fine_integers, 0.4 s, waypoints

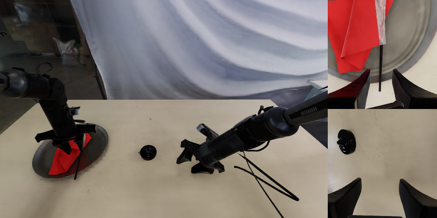R 268 -106 53, 12 57 -81, -16 -79 -59, 58. L 316 273 76, -7 -2 -100, 25 -97 0, 32. Camera -6 -12 484, 80 -3 -60, -2 -100 2
26759,-10607,5282,-25043,2557,-911,5773,31597,27301,7578,31048,3933,-1175,3197

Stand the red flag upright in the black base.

26756,-10608,5281,-25046,2548,-910,5866,31603,27328,2249,30642,3645,-4286,2652
